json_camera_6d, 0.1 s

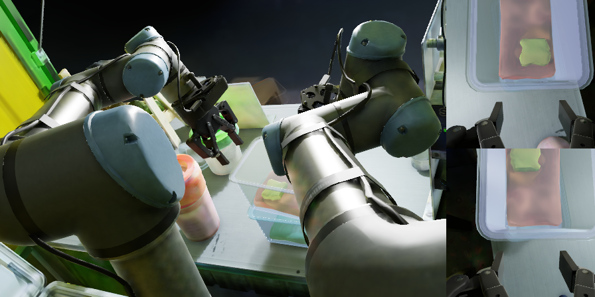R 224 49 876, 2 65 76, 49 -67 56, 61. L 19 8 1028, 60 72 34, -49 67 -56, 60. Camera 866, -32 -73 -60
{"right": {"position": [0.224, 0.049, 0.876], "rotation": [-0.871, -0.363, 0.332, 0.491, -0.667, 0.560], "gripper": 0.061}, "left": {"position": [0.019, 0.008, 1.028], "rotation": [0.633, -0.166, -0.756, -0.489, 0.671, -0.557], "gripper": 0.060}}

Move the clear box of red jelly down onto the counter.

{"right": {"position": [0.228, 0.052, 0.884], "rotation": [-0.870, -0.364, 0.334, 0.493, -0.666, 0.559], "gripper": 0.060}, "left": {"position": [0.022, 0.014, 1.034], "rotation": [0.632, -0.165, -0.758, -0.493, 0.669, -0.557], "gripper": 0.060}}
